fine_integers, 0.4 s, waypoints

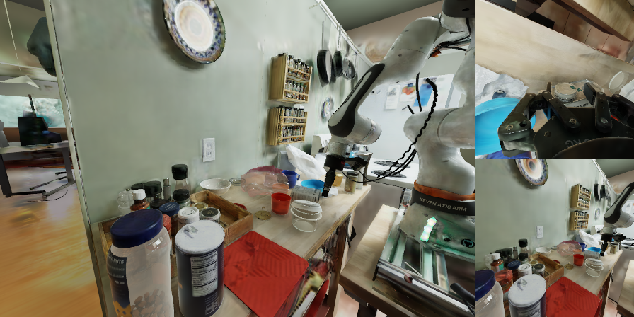R 297 53 46, 2 37 -93, -30 89 35, 61. Camera 51 766 333, 73 -65 -21, -66 -75 2
29725,5265,4555,-4461,29751,5729,6114

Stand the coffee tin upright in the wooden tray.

30004,5606,3554,-4541,29783,5660,6095
